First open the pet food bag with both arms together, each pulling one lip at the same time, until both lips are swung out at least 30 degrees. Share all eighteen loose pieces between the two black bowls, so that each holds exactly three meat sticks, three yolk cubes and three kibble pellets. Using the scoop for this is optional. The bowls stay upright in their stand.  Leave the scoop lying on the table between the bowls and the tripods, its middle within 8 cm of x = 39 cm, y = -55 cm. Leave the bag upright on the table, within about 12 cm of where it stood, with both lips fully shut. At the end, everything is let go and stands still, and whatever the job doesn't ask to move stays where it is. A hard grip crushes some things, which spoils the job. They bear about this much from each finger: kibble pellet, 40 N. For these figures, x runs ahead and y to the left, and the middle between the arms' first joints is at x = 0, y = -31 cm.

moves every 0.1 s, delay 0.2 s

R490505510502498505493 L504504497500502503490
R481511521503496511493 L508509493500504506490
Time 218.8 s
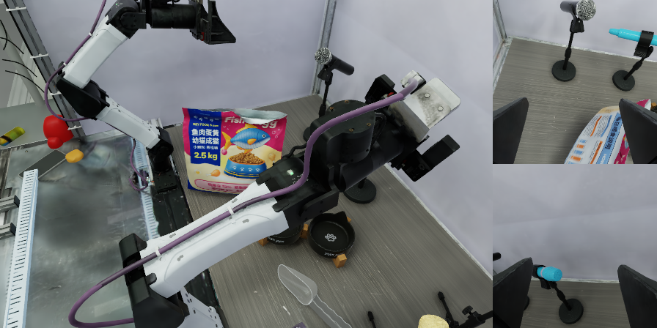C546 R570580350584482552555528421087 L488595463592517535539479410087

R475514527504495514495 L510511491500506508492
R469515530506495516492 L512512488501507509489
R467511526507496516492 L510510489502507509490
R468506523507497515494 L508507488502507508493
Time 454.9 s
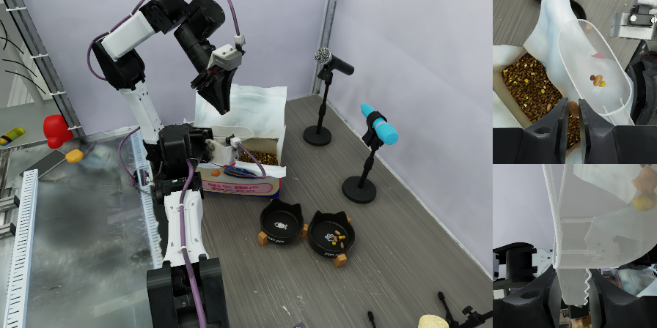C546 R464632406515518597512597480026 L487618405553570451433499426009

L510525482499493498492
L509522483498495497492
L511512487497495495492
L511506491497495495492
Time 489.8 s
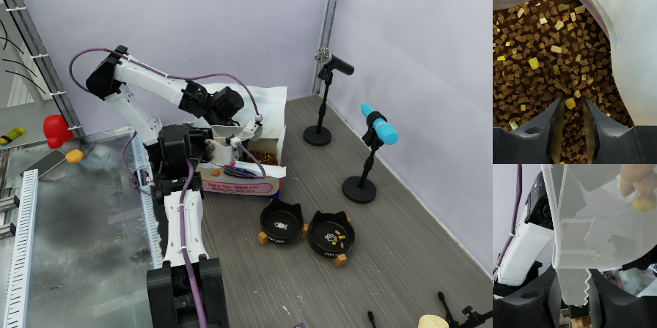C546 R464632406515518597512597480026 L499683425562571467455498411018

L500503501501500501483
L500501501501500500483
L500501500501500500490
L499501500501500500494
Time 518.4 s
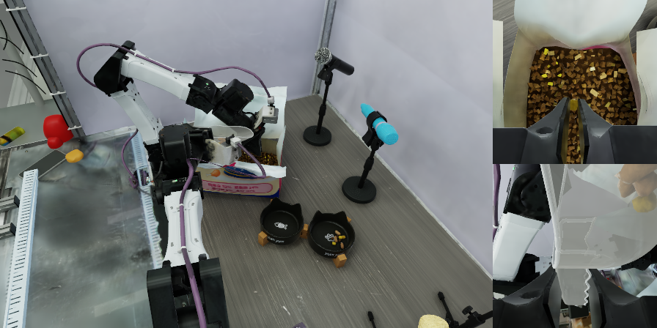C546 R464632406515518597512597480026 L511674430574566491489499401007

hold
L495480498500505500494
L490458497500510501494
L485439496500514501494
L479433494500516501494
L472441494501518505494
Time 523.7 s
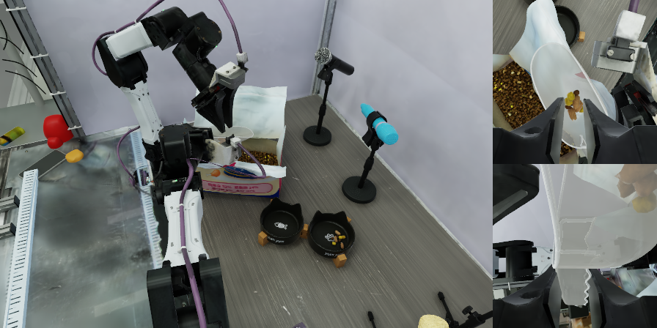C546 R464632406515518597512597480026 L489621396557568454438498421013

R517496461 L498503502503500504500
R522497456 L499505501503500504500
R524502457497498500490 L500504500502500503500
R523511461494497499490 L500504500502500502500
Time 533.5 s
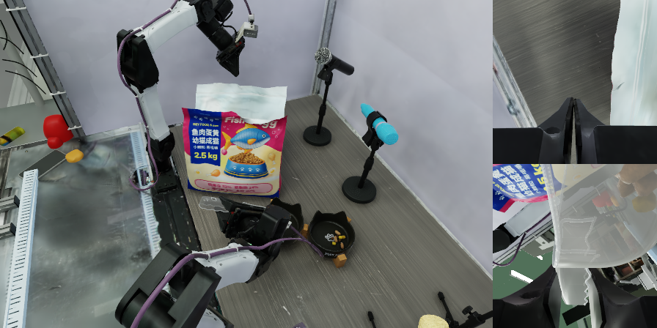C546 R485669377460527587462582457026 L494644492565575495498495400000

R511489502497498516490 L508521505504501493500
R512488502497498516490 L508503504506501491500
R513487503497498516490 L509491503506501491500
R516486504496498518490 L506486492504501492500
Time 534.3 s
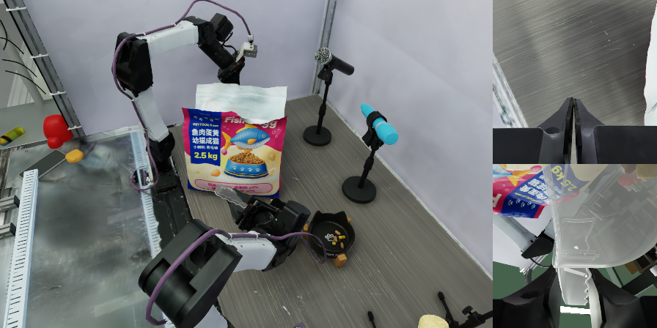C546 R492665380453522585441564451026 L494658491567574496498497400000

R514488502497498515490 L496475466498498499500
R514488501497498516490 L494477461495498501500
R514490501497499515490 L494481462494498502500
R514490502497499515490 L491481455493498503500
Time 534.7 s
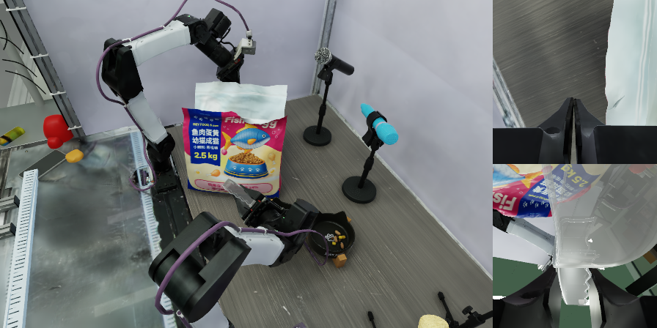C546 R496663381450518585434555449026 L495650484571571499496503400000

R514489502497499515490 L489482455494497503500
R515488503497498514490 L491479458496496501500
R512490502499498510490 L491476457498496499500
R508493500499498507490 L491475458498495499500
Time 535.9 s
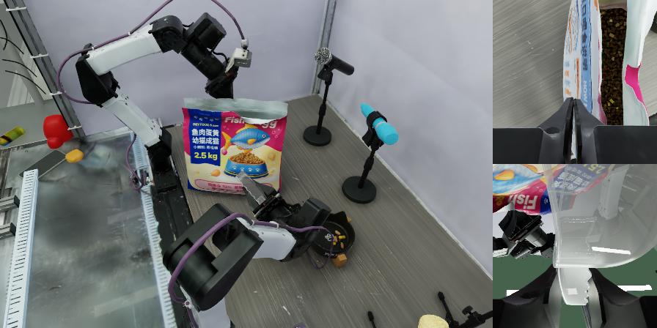C546 R502660382447513584425539446026 L490639444569572493490500401000

L497501485498494500500
L497501490499494500500
L498499492499494499500
L499498493499494499500
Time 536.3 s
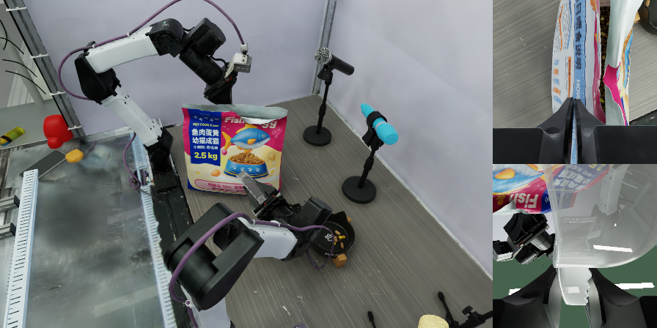C546 R502659382446513583425538446026 L489640439568573494492500400000

L499499493499495499500
L499499493498495499500
L499499494498496499500
L499498496498496499500
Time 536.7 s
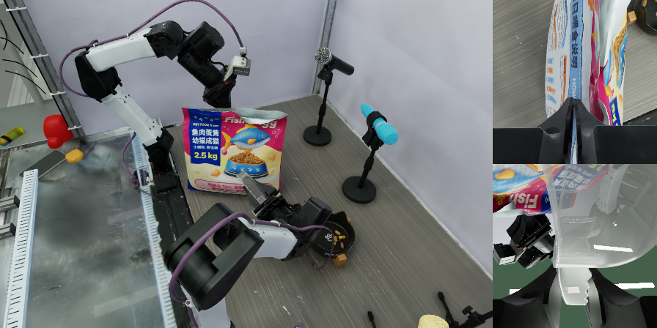C546 R502659382446513583425537446026 L489640437568573496493500400000

L500498496498497499500
L500498495497498499500
L500498495497498499500
L500499495497498499500
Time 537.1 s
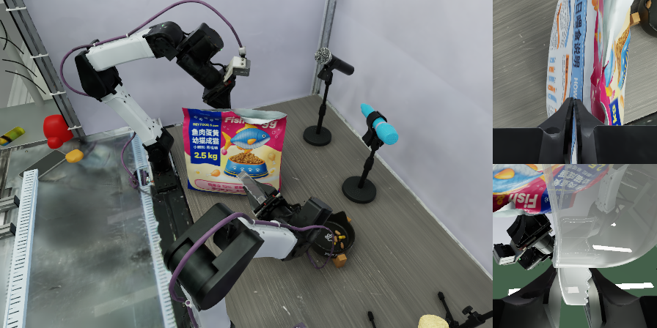C546 R502659382446513583425538446026 L488640437568573499496502400000

L500499495497499499500
L500499495497499499500
L500499495
L500499496
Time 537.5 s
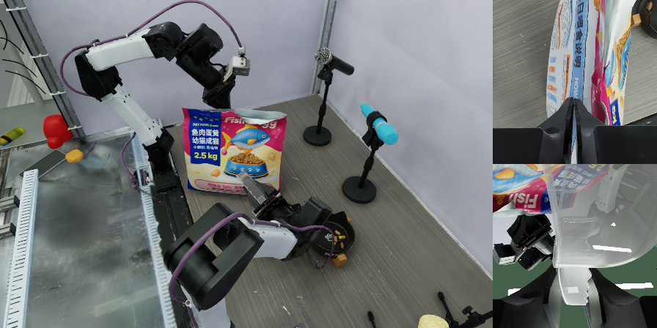C546 R502659382446513583425538446026 L488640437569573500498502400000

L501500497
L501500498
L501500498
hold
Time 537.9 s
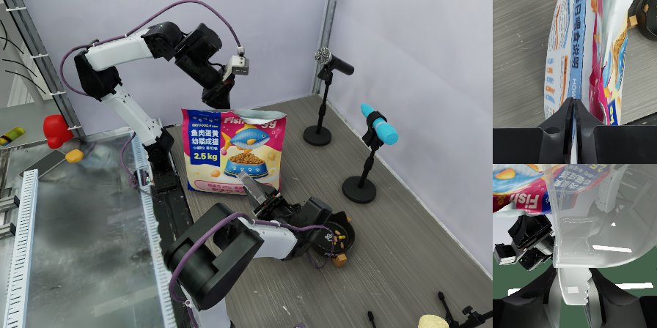C546 R502659382446513583425538446026 L488640436569572499498500400000

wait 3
R491498498502500492490 L501492511499502499514
R482495495504500485490 L501483523499504498509
R482495495504501485490 L501482523499504497508
R476493493505501480490 L496469521501509493518
R472499492505500479490 L491461515503514489520
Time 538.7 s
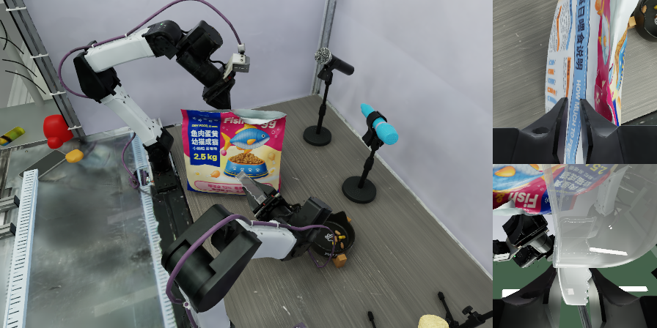C546 R501658382448514584427544447026 L489639439569572497500496400010

R473506491504501476490 L487451516503517486537
R476509491504501474490 L485447519504517484523
R485511493502501481490 L486462510504515488516
R497519494495502482490 L490479501504513493500
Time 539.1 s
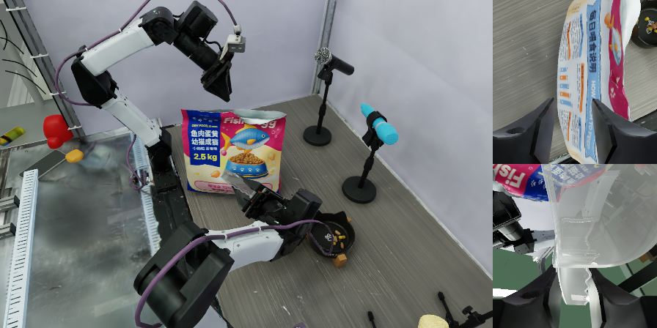C546 R495653380451517585440564452026 L488629445575565489492493401042

R508526493489504482490 L492493496504510498500
R522530494485505480490 L493496498504506499500
R534529495485505477490 L494496502505502499500
R531528495486504482490 L495495504505501499500
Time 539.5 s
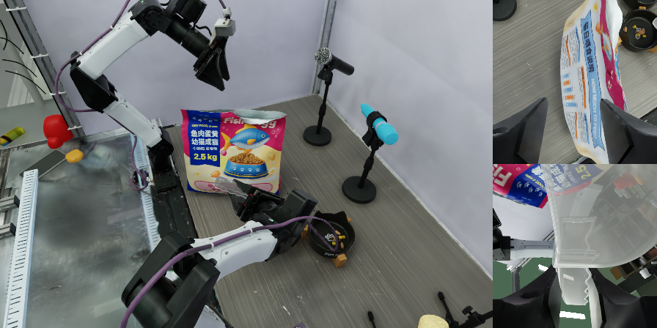C546 R494655378456527585452573452026 L486622445579558481481494402050

R530532493485503482490 L496495505504500499500
R530532491484503482490 L498496505503499499500
R527525493487502483490 L498498504
R531526492486503482490 L499500503
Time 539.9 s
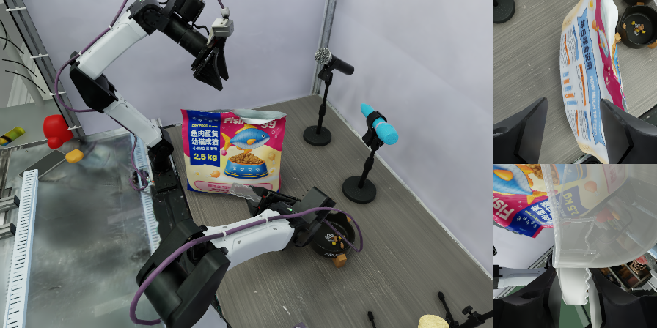C546 R505661378467544583462575445026 L485621445579558481479496402050

R534527489485503481490 L500501503
R529523491487503483490 L501501502
R533524487486503482490
R534525484485503481490
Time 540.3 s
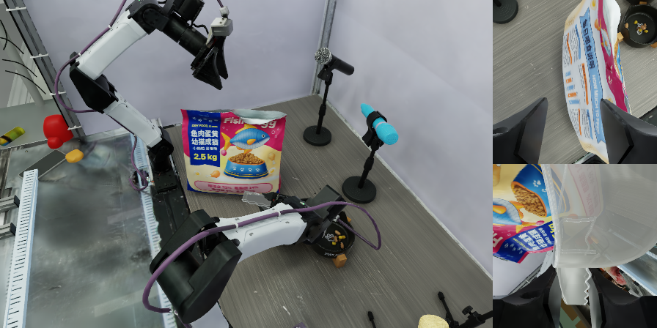C546 R514667376477558578472573438026 L485621446579558481479497402050

R529521485487503484490
R531522482485500484490
R531523477482497485490
R526518481485496488490
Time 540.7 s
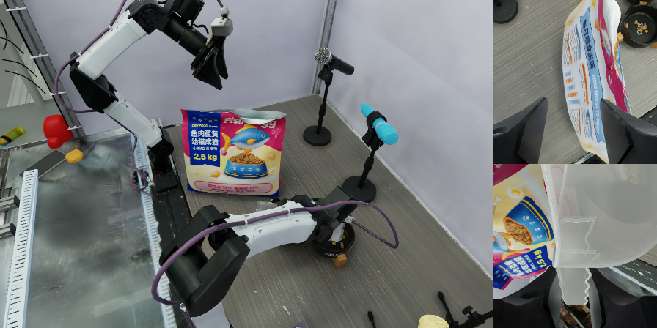C546 R522673373489569572481569431026 L485621446579558481479497402050

R526520475482493490490
R523522470479489492490
R519518474482490494490
R518519469481489494490
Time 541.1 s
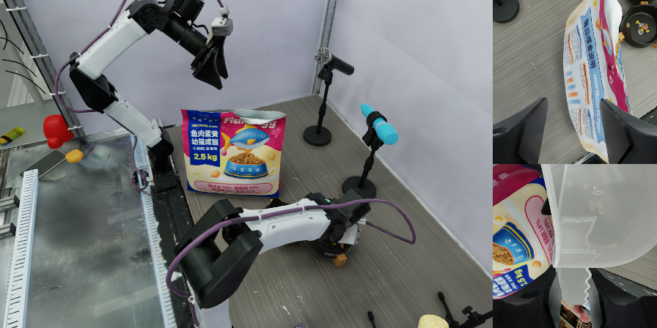C546 R531677368495578562490561422026 L485621446579559482479498402050

R515520462479488494490
R513516467481490495490
R516517463480489494490
R515518459478488495490
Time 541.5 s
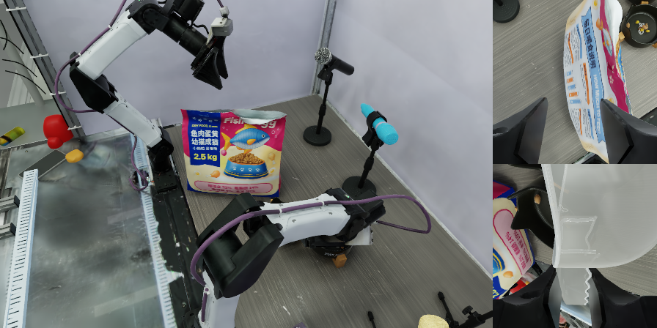C546 R538682362494587549501549413026 L485621446579559482479498402050

R513515463481489495490
R515516460479488495490
R515517456478488495490
R514514461480489496490
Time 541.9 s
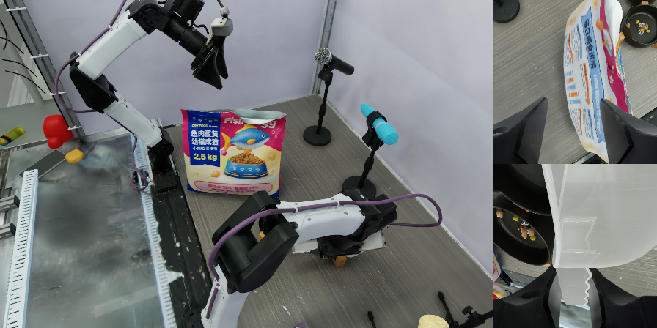C546 R544686354496594535512535407026 L485621446579559482479498402050

R516517459478489495490
R516518457477487495490
R513514464480489496490
R510520471484492497490
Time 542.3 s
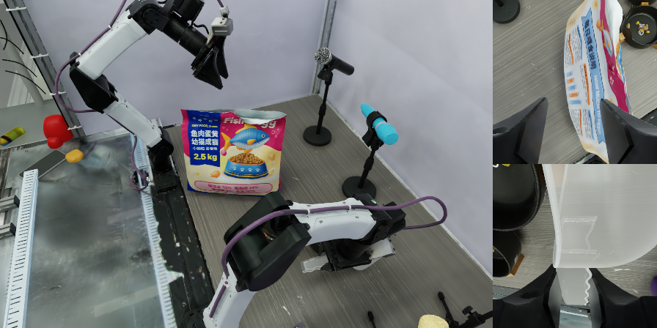C546 R550691345498598519522519404026 L485621446579558482479498402050

R506523478488495498490
R505526481491497498490
R502523485493498499490
R498524487494498500490
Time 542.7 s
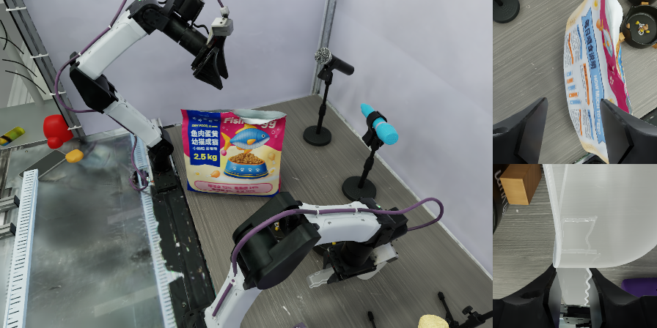C546 R553696339499600508530508405026 L485621446579559482480498402050

R497522490495499500490
R495522490495499501490
R495521491495500501490
R494520491495499501490
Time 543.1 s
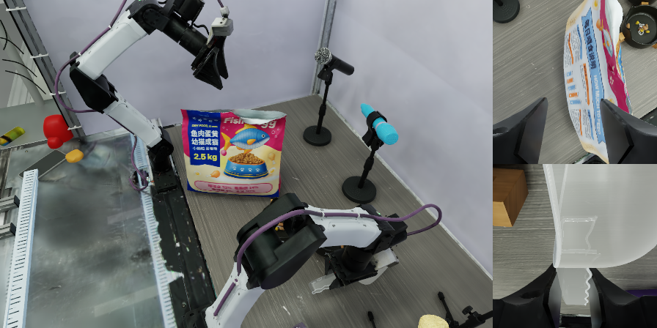C546 R554701338500600507531506405026 L485621446579559482480498402050

R494518491495500501490
R494518491495500501490
R494518490495500501490
R493516490495500501490
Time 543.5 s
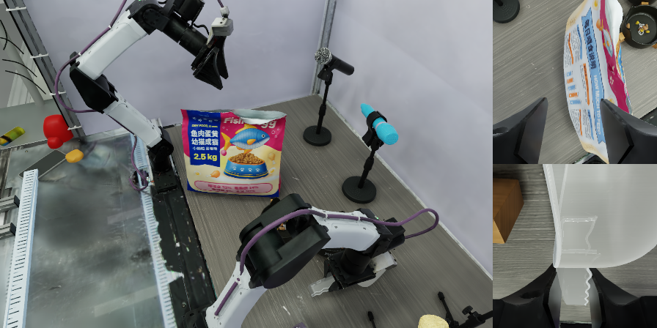C546 R554704338501600507531506405026 L485621446579559482480498402050

R493513490495500502490
R493510490495500502490
R493508490495500502490
R493507490495500501490
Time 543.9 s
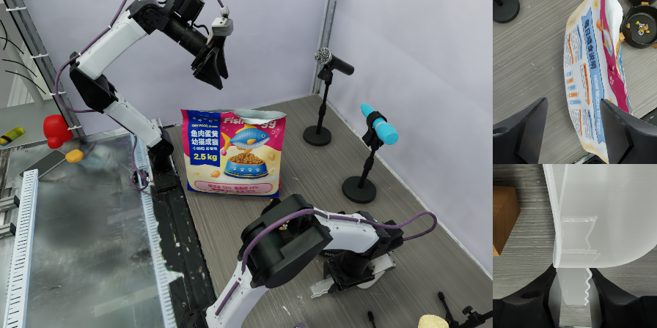C546 R554706338501600507531506405026 L485621446579559482480498402050

R493507491495500501490
R493506492495500501490
R496504494496500501490
R498502496
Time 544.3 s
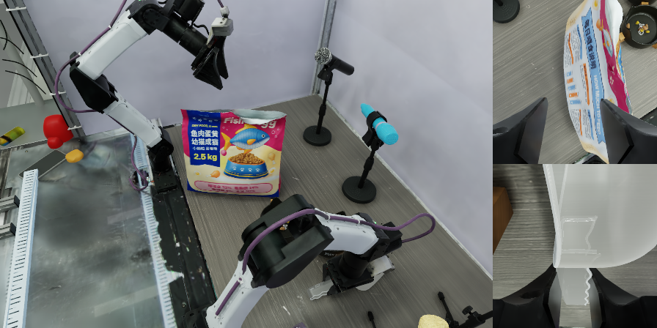C546 R554708337500600505531504405026 L485621446579559482480498402050

R498501497
R498501499
R497501500
R498501500
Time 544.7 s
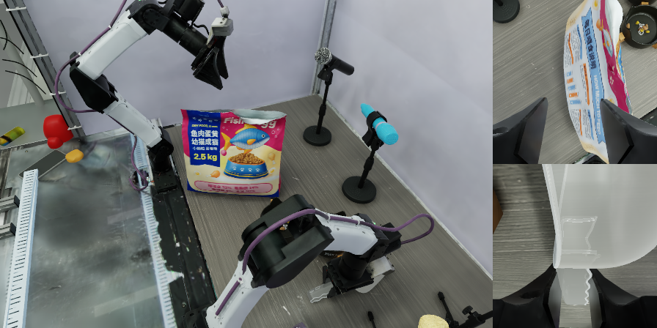C546 R554708336501600502531502405026 L485621446579559482480498402050

R498501500
R498501499
R498501499
R498501500
R498501500
R498501500
R498501500
R498501500500500501515
R498500500500500501515
R498500499500500501529
R500498500501500500517
R501474502501500499511
